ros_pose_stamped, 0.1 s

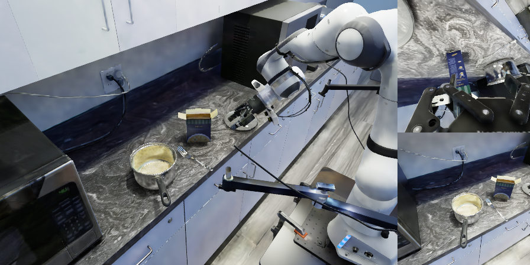R 560 -85 107, 48 62 -62, -65 72 22, 88. Camera 57 716 798, 51 -60 -62, -76 -65 0
pose: {position: {x: 0.5605, y: -0.0853, z: 0.1070}, orientation: {x: -0.279, y: 0.856, z: 0.244, w: 0.361}}
gripper: {position: 0.0877}

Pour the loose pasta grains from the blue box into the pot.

pose: {position: {x: 0.5916, y: -0.0932, z: 0.0850}, orientation: {x: -0.310, y: 0.834, z: 0.203, w: 0.409}}
